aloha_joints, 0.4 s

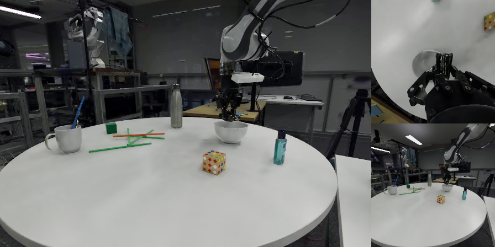R joints -14 15 -2 -125 0 142 8, 543 -158 130, 1 -4 -100, 38 92 -3, 43. Camera 215 610 285, 57 -79 -23, -81 -58 0
[-0.247, 0.265, -0.026, -2.189, -0.007, 2.474, 0.133, 0.49]

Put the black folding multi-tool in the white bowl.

[-0.333, 0.325, -0.039, -2.079, 0.047, 2.405, -0.032, 0.03]
